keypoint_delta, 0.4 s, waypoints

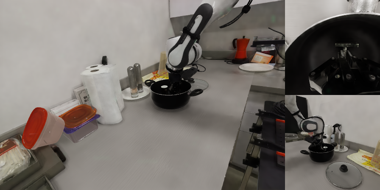R 154 403 743, 2 100 -2, -63 0 -77, 8. Camera 437, -5 44 90, 99 12 0

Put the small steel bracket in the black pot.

R498511502491500496502500509
